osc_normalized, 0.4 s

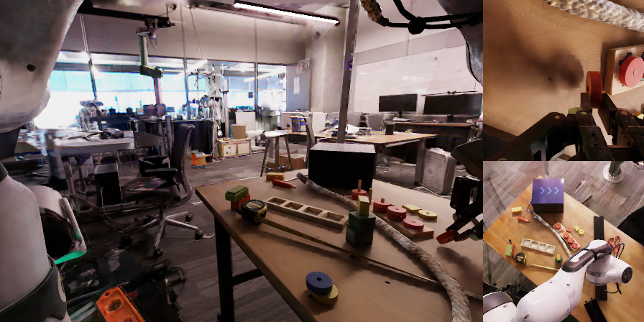R 619 -257 36, 25 48 -84, 38 75 55, 9. Camera 69 -308 265, 62 75 -22, 77 -64 -3

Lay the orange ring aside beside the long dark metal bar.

[0.003, 0.000, -0.017, -0.003, 0.000, 0.003, 0.94]
